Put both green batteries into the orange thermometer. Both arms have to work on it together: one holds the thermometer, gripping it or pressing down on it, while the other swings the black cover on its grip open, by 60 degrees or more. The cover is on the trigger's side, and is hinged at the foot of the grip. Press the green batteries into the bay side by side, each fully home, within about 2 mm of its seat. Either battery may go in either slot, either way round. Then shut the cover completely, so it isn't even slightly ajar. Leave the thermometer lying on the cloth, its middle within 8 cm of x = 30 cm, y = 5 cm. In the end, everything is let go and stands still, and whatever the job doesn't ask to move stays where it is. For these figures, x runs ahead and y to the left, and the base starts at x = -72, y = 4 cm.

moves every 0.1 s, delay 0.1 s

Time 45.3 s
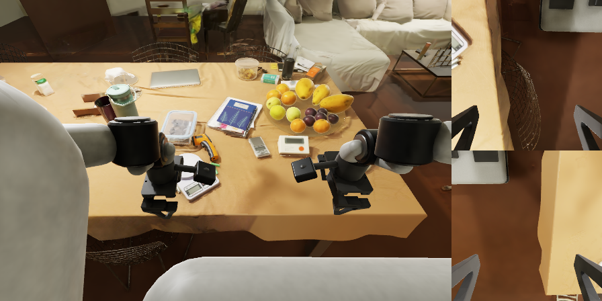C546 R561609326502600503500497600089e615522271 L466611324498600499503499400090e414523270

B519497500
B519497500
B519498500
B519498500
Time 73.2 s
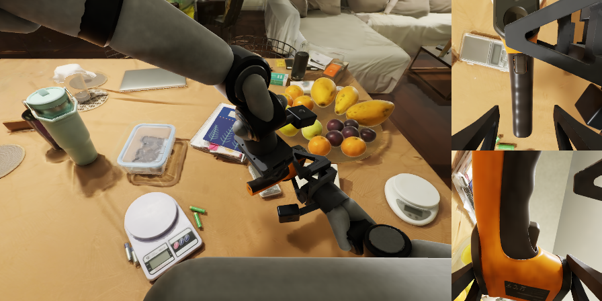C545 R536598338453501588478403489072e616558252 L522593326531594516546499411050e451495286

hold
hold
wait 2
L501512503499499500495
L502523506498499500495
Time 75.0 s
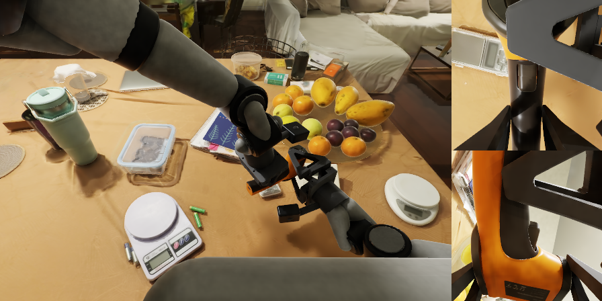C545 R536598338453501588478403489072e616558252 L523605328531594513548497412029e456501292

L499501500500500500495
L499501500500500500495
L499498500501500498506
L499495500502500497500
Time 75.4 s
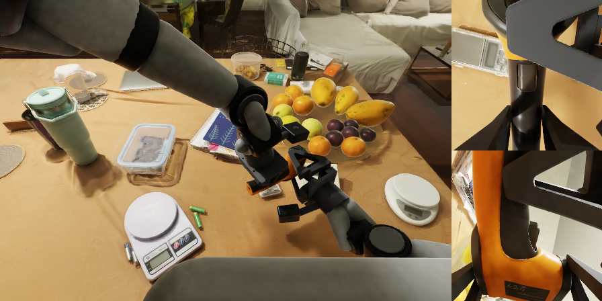C545 R536598338453501588478403489072e616558252 L523605328531594513548497412029e456501292

L499490501504500494500e493490489
L499486501505500491500e490488485
R501502500 L495481500507500489500
R501503500 L493479498508499487500
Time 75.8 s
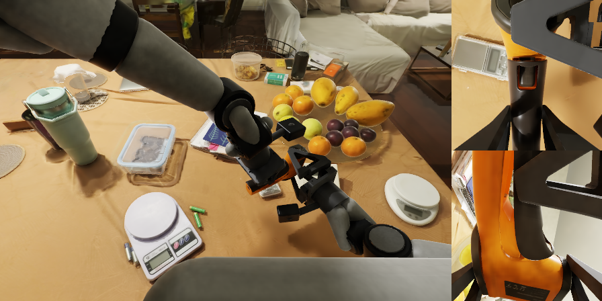C545 R536597337452500588479403488072e616558252 L522602328540590519548497412029e451498288

R501504500 L488479496508499486500
R502504501 L485481495508499486500
R502503501 L481485493508499486500
R501502500 L479489492508499486500
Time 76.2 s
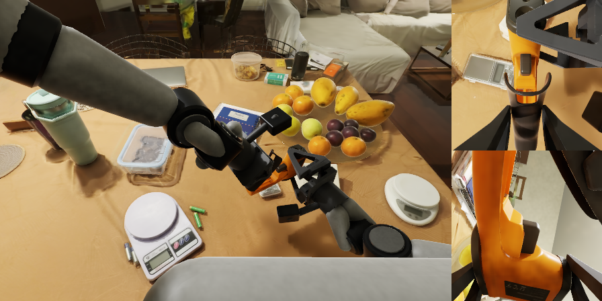C545 R536598337452500588479403488072e616558252 L519594326558576529547497412029e440497279

L484494495504499492500
L487498495503499493500
L488499495505499492500e477515486
L486500495504499492500e475518484
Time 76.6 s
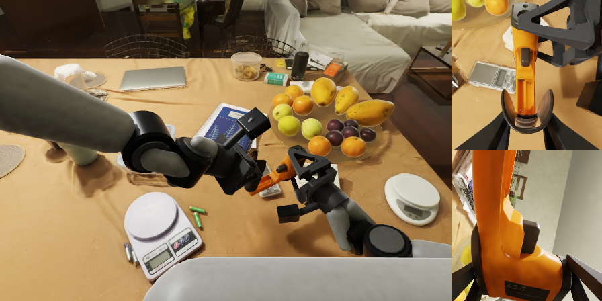C545 R536598337452501588478403489072e616558252 L513591323568565534547498412029e432498271

L489502496502498495500
L492502497501499496500
L493502498502499496500
L494503497502499496500e488512492
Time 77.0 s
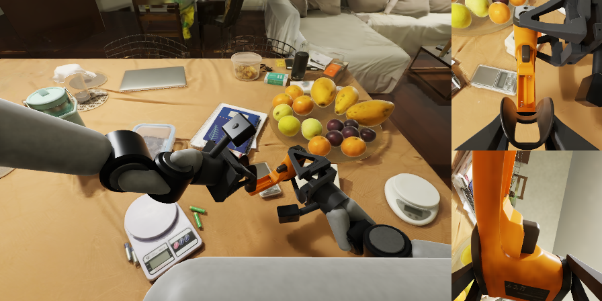C545 R536598337452501588478403489072e616558252 L510591321572558537547498412029e426503267

L494503498501500497500e487514492
L492504497500499497500
L493504497501499497500
L495503498501499497500
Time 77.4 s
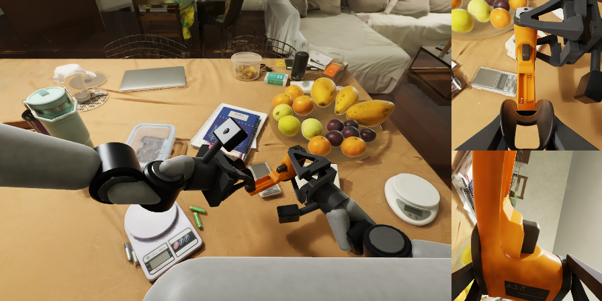C545 R536598337452501588478403489072e616558252 L508591320575553539547498412029e422506265

L496503499
L497502499e495505496
L498502500e496505496
L497503500
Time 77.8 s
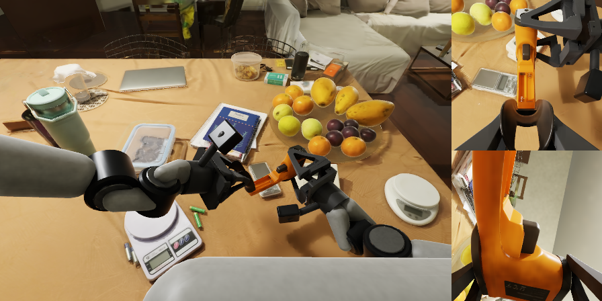C545 R536598337452501588478403489072e616558252 L508592320576551540548498412028e421508264

L498502499
L499502499
hold
hold
hold
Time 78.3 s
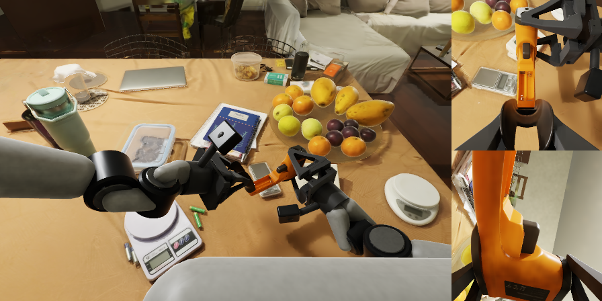C545 R536598337452501588478403489072e616558252 L507592320576551540548497412028e420508263

hold
L499501500500500500522
L500501500500500500522
L501500500500501500513
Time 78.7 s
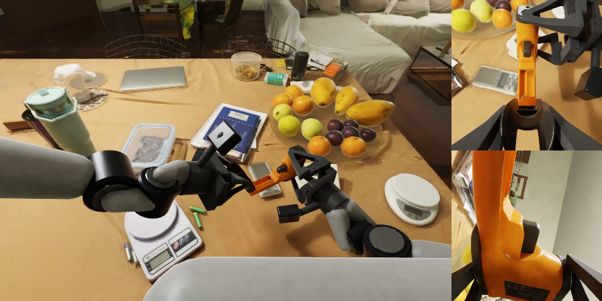C545 R536598337452501588478403489072e616558252 L507592320576552540548497412043e420508263

hold
hold
hold
L491489496
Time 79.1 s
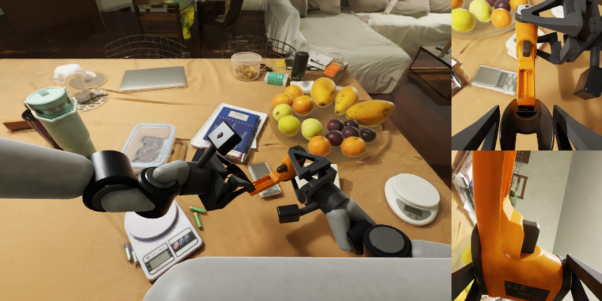C545 R536598337452501588478403489072e616558252 L507592320576552540548497412049e420508262

L483478491
L478471490
L486480494
L487488496503504503500e496500472
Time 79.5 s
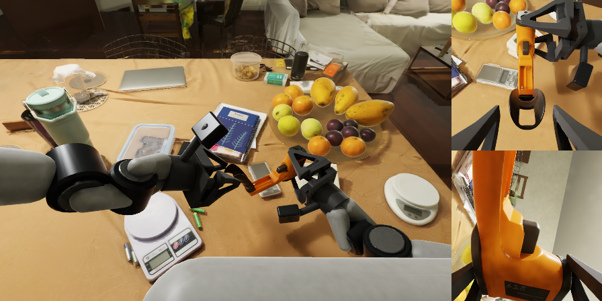C545 R536598337452501588478403489072e616558252 L500585317576552539547498412049e418504250

L487493492503511506500e497501475
L487500496503514508496
L491509499503515510500
R513497500 L493511502504516511500
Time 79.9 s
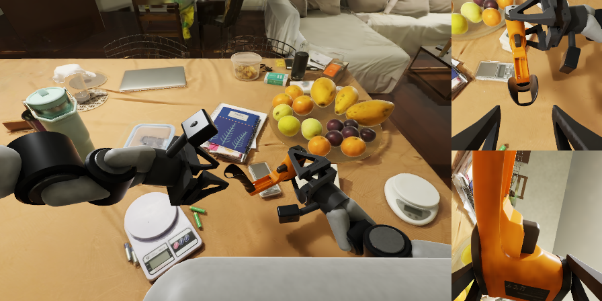C545 R536598337452501588478403489072e617558252 L496584314577558529533504406047e418503243

R525494500501500500490 L496510500504517510500
R518503494 L498505500503510506500
R514511488495499502490 L500503499502511505500
R512503491496499502490 L501500499502508503500
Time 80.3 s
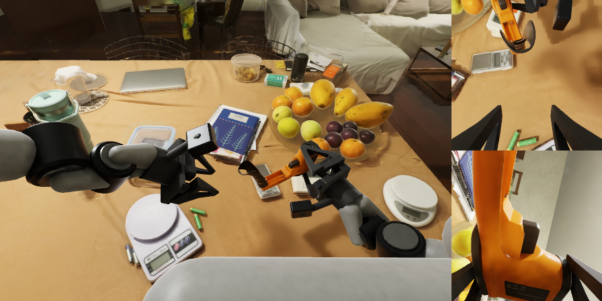C545 R548599342452498588477404485072e623562248 L498592317573566518514512402046e423504251

R521497494498500501490 L498503499502510505500e497487523
R514501493497500501490 L498503498503515508494e498492517
R506504494497501501490e488510474 L495508500504517510494e500496517
R499502496e489511480 L495510496502516509495
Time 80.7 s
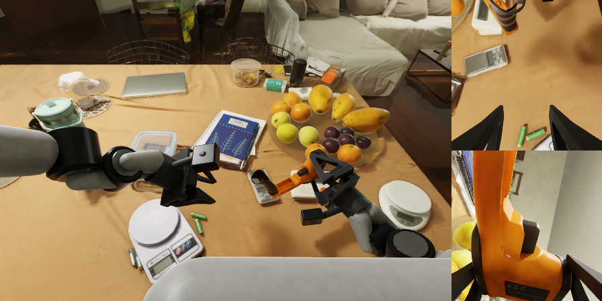C546 R550606342451498587479403486072e618572238 L493602319568572509495517402041e420509261

R503499501 L495510497502516509500
L496509499503517509500
Re493509490 L496509499504517509500
Re491512488 L496508501505518510495
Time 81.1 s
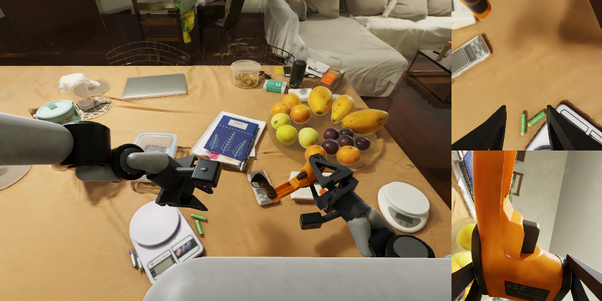C545 R553604340450498587480403486072e618574233 L492607316558581498472517406037e425507264

R502501500 L497507500504518510495
L496507501504517509500
L496508501504517509500
Re488513487 L495509501504517510500
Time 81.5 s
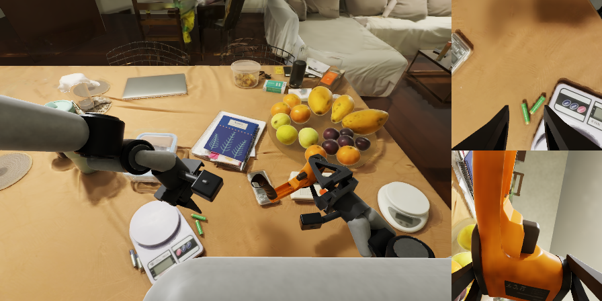C545 R553605340451498587480403486072e617576230 L489611316544589490448517416032e428507270

Re486516485 L496508500504518509500
L496509500503518509494
L495512500503517510494
L497518499503518510500
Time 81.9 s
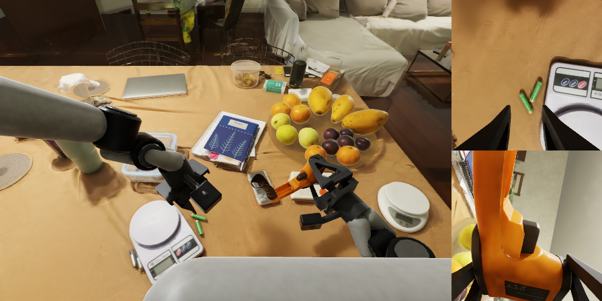C545 R553605339451498587480403487072e614580227 L487616317529595487428512431028e431507275

Re487513489 L497522498503518510500
Re485514487 L500526498503516509500e508514520
L501528495502513508500e506516518
L501525496501510506500
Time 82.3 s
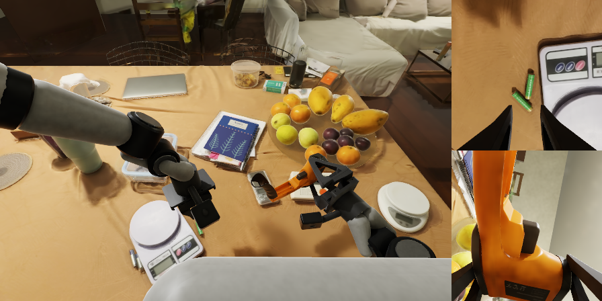C545 R553605340451498587480403486072e611582224 L485625317512598487413504450026e435510283

L501518499501507503500
Re487511491 L500515499500504502500
Re485513490 L500513498
L501510498
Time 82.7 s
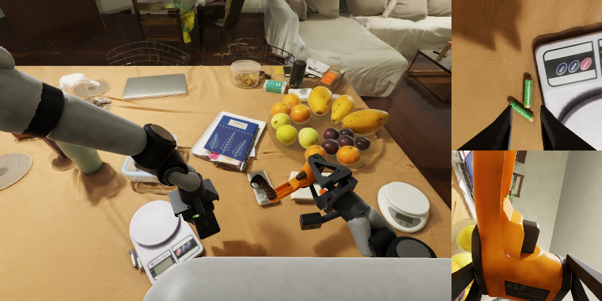C545 R553605340450498587479403486072e609584223 L485632317506599488409501458026e437515287

L501508498500502500500
L500507499
Re488510493 L501507499
Re486511492 L501506499500501501500
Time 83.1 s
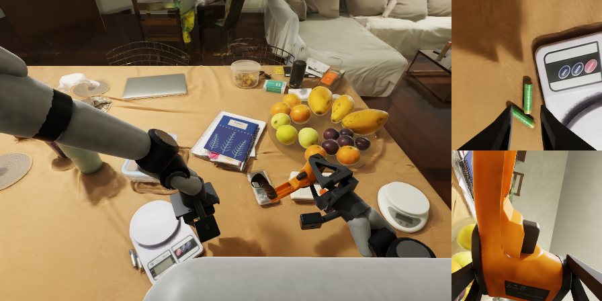C545 R553605340450498587479403486072e608585222 L485635317506599487409500459026e438517289

L501506499
L500506498
L499504498
Re492505497 L500502499
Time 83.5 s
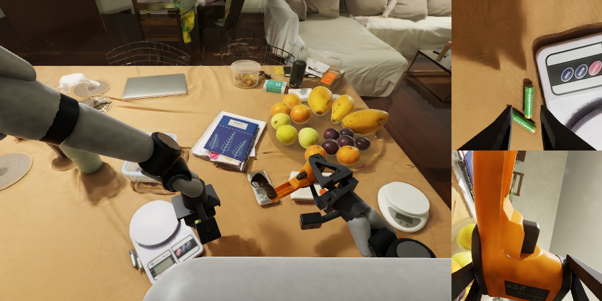C545 R553605340451498587480403486072e605587220 L485637317505599487409499459026e438518290

Re493505497
hold
hold
hold
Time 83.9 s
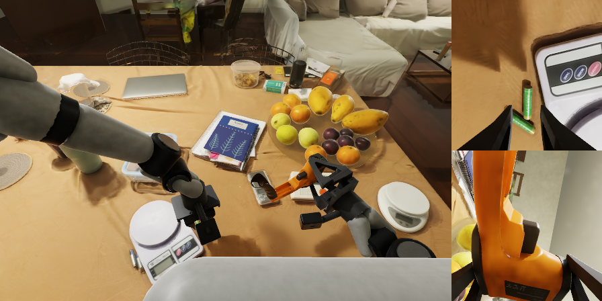C545 R553605340451498587479403486072e604588220 L485637317505599487409499460026e438518290

hold
hold
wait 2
L500504499500502503492
L500508498499503505492
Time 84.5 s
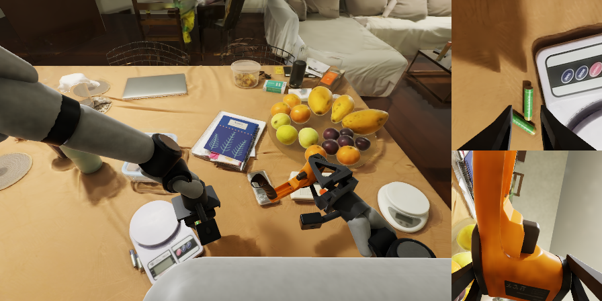C545 R553605340451498587479403486072e603589219 L485637317504599488408499460024e439519290

L501509496498503505500
L500508497498501503500
L499506498
L498505498
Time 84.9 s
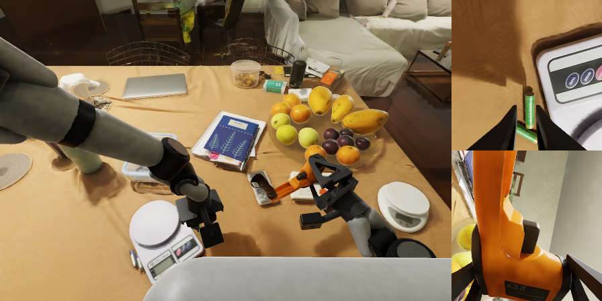C545 R553605340451498587479403486072e603589219 L486641317500599486408494462018e441521293

L499504499
L500505499
L500505499
L500502499
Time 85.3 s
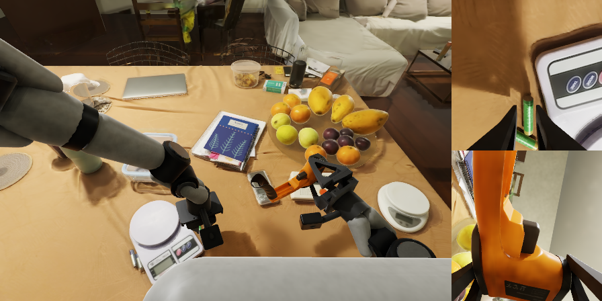C545 R553605340451498587479403486072e603589219 L486643316499599486408494462018e441523294

hold
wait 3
L499502501
L498504501
L499506500
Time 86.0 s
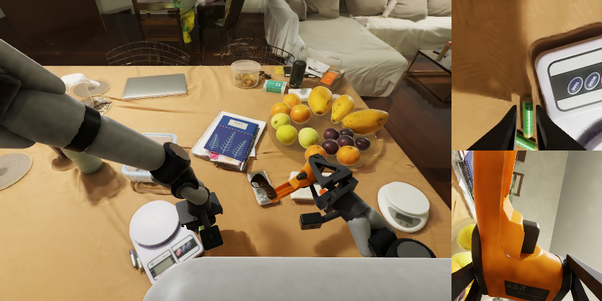C545 R553605340451498587479403486072e603589219 L485644317498599486408493462018e441523294

Re491506496 L501506498
Re491506496 L501504498
hold
L500500500500499500483
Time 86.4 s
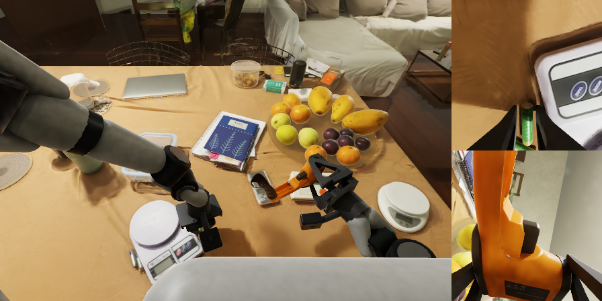C545 R553605340451498587480403486072e601590218 L485646317499599486408493462018e442525294

L500499500500499501482
L501499500500500500492
L501499500500500500492
L501499499499500500492
L501484499
L500469499
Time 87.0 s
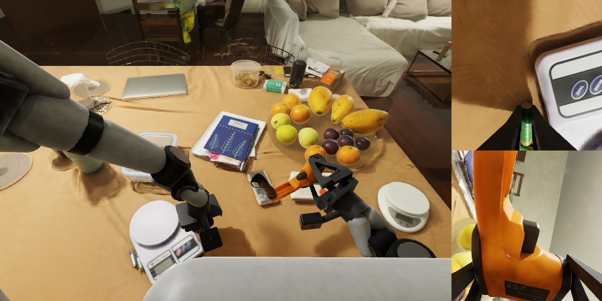C545 R553605340451498587480403486072e601590218 L485646317498599486408493462009e441524294

L500461501
Re491505497 L498462503501497500492
Re490507497 L499461500500494499492
L500459501500493499492e487477477
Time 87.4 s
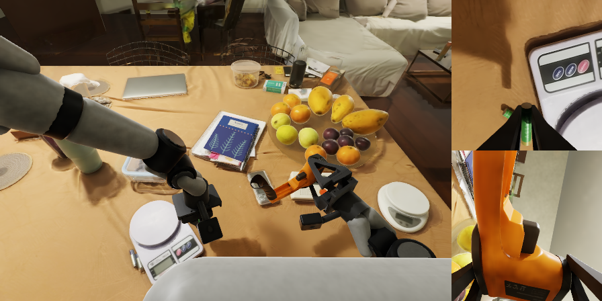C545 R553605340450498587479403486072e600591218 L485633316499599485409493460009e439516289

L499473503501496499492e490486484
L499474501500495498492
Re490506497 L500468498499493498492
Re488507497 L501459500500492498492
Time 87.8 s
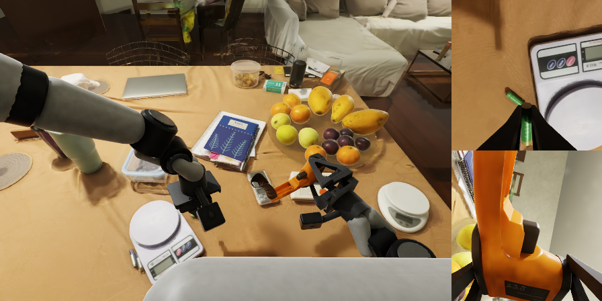C545 R553605340451498587479403486072e599592217 L485622316501599485412494452009e436509283

L501472503501495499492
L505473506501490498492
L510469505499484497492
L513472511501481497492
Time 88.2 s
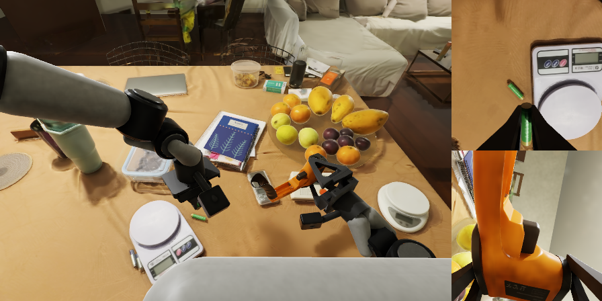C545 R553605340451498587480403486072e596593217 L486610317506599485420495441009e434504277

Re488507497 L513483513501481497492
Re487507497 L516490509500482497492
L518490510500482497492
L519491510500482496492
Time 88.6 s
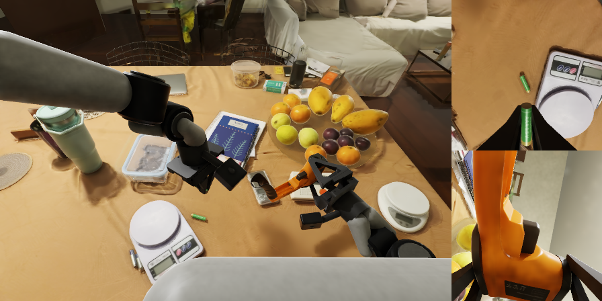C545 R553605340451498587480403486072e594595216 L491604322512599489439498420009e434502275

L519492509500482496492e499505506
L518493508500482496492
Re489506498 L518493507499482496492
Re488506498 L517494508499482497492
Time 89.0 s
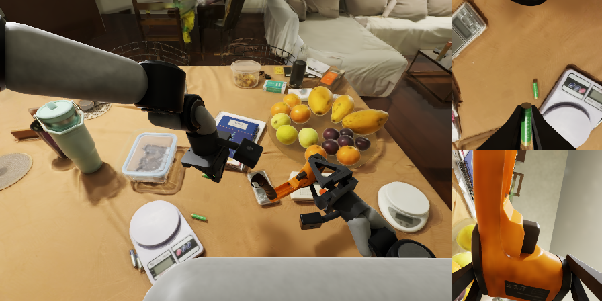C545 R553605340450498587479403486072e593595216 L498601327519598494464501407009e435503278

L520492510500482496492
R487503500 L519493508500482496492
R475506500 L518493508499482496492
R468506500 L518493508499483496492
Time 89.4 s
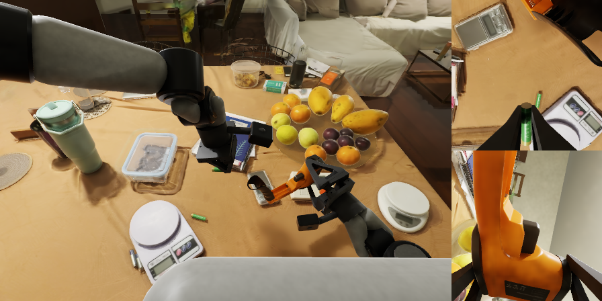C545 R549607339450499587479403487072e590597215 L504598332524597500491502400009e436505282

R472501503 L518493509500482497492
R484497503 L516494510500481497492
R497496503 L516493511499482497492
R502496503 L516494511499482497492
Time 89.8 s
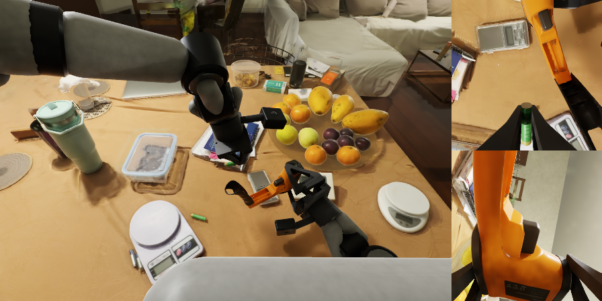C545 R540609338450499586480403487072e587599216 L511595336528596507518502402009e439509288

R501497502 L516493511500482497492e506517516
R501497502e504498503 L522501502500483496492e507520516
R500497502e506497503 L526510495500484495492
R499498500 L526519485499491495492
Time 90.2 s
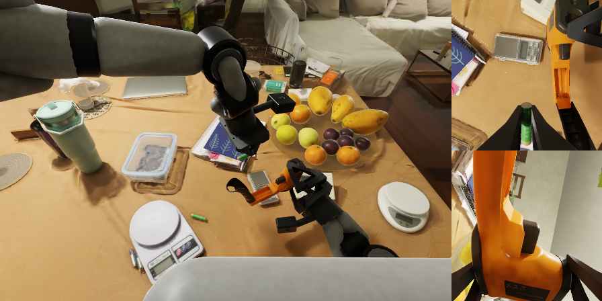C545 R541608339451499587479403487072e587599216 L519593339529594516543502410009e441515294

L522519484500498496492
L516516484e511496504
L515511487500500497492e513488502
L511502496
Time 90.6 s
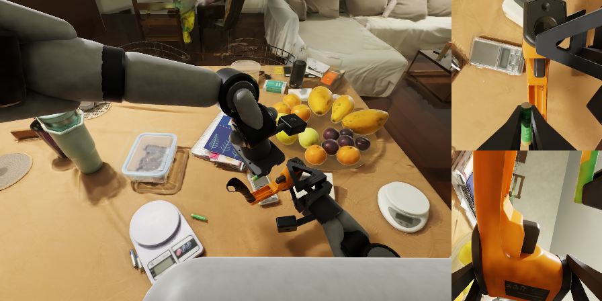C545 R541608340451499587479403486072e588599217 L526603332532594515547498412009e445520297

L506501503503499499492
Re507496503 L502506501
Re508496503 L502508500e510488500
L501508501e512484499
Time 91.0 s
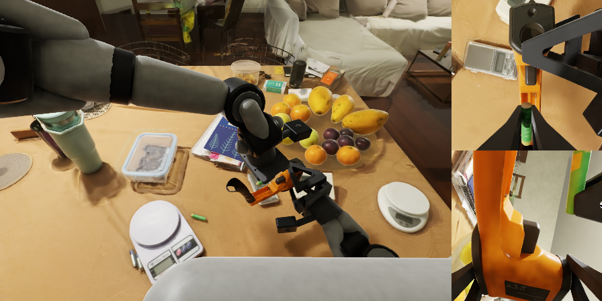C545 R541609339451499587479403487072e589598217 L528605331532593517547500412009e447518298

R500498501 L503500503
R500498501 L506497504
L503502501
L502503502e509488499
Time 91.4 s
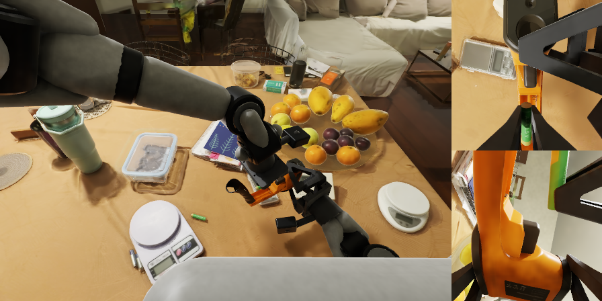C545 R540609339451499587479403487072e590598217 L528608331532593517547500412009e451515298

L502504501e512485498
Re507496503 L502498502
Re507496503 L505494504
L502496503
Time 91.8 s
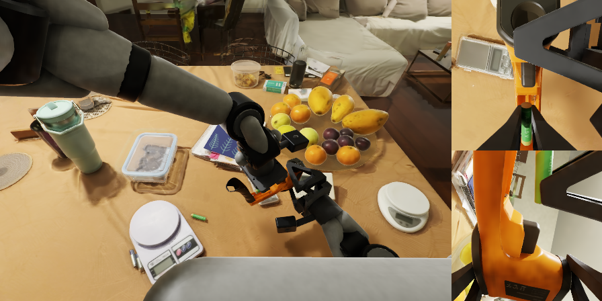C545 R541609339451499587479403487072e591597218 L528610330532593517547500412009e453513298

L502496502
L502496502
L502497502
L501498501
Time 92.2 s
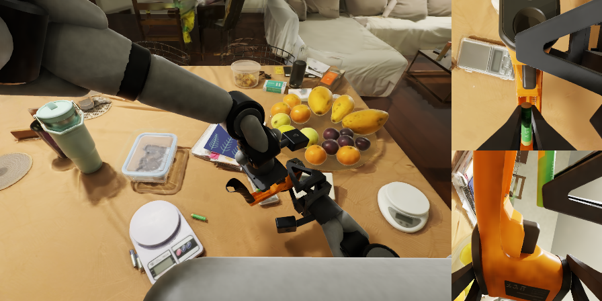C545 R540609339451499587479403487072e592597218 L528610331532593517547500412009e453512298

L501498501
L501498501
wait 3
L500501501
L500503501500500499492
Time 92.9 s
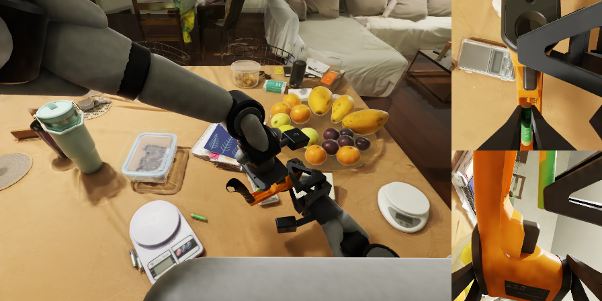C545 R541609339451499587479403487072e592597218 L528609331532593518548500412009e454512298

L501505501
L500506500e509493500
L499507500501500500492e511491500
L499505499
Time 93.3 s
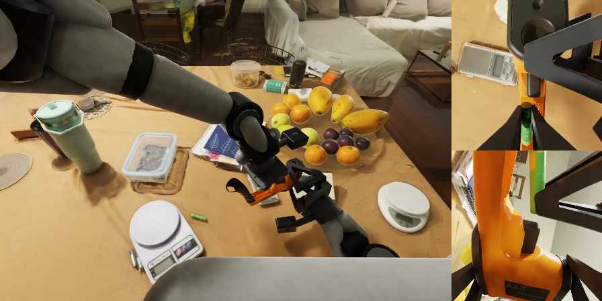C545 R541609339451499587479403487072e592597218 L529611332534592518548499412009e455512298

L500504501
L499505500
L499506499e510494500
L500507498e512493500
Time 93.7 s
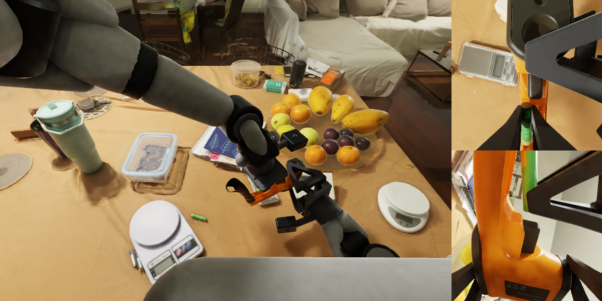C545 R541609339451499587479403487072e592597218 L529612332534592519549500413009e457511298

L500505498
L501504501
L500505500
R498499499 L500500500
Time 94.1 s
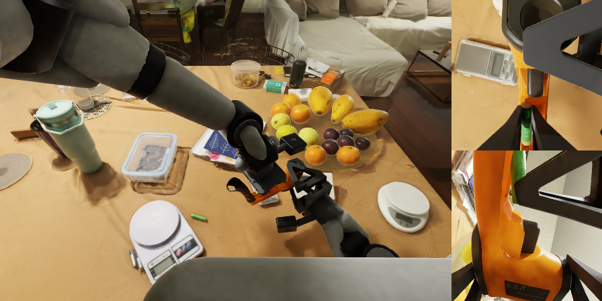C545 R541609340452499588479403487072e592597218 L529614332533592519548500412009e459510299

R498498499 L500500500
R498498499
R498498499 L499502499
R498498500 L496501497500500502492
R499498499 L493501496499501503492
R499498499 L491502494498501504492
L490502494498501504492e509489497
L490504494496500507492e517488498
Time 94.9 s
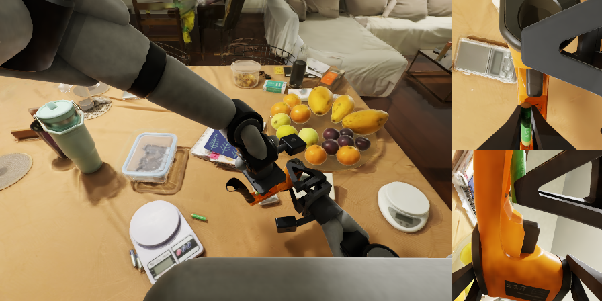C545 R540608339451499587479403487072e592597218 L528614331532593518548500412009e460509298

R503500501 L493504496495500510492
R503500502 L495503498495500512492
R503500502 L495503498495500511492
R503500502 L496503497497501507492e517495500
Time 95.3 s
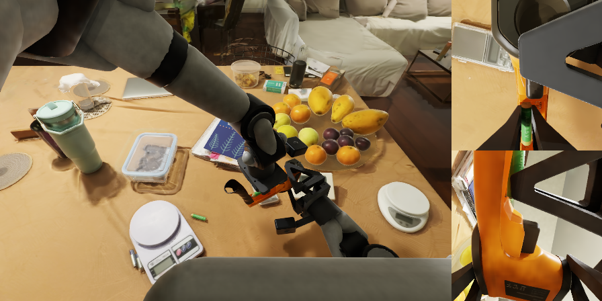C545 R540609339450499587479403487072e592597218 L526615331521597512548500412009e467506299

R502500501 L495503497498501504492e510495499
L494503497499500502514
L494502497499500502506
L494502497
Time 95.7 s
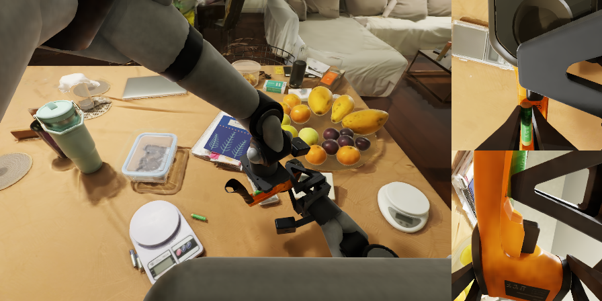C545 R540609339450499587479403487072e592597218 L526615331518598511548501412014e471505299

L496502497
L497501498
L499500498
hold
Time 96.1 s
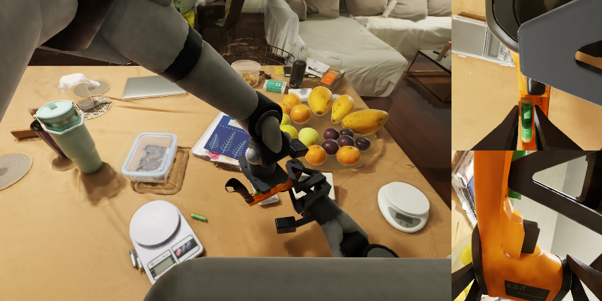C545 R540608339451499587479403487072e592597218 L525616330517598510548501412015e471505299

L502494501
L505487502
L505489502
L505492503e506492496
